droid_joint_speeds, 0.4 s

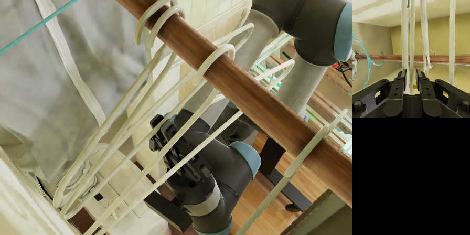R joints -166 -94 106 -105 -245 -7, 419 131 828, 5 -42 90, -11 90 43, 17. Camera 581 334 1379, -31 -33 -89, -74 67 0

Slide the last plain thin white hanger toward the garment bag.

[0.00, -0.01, 0.01, 0.02, 0.00, 0.03, 1.00]
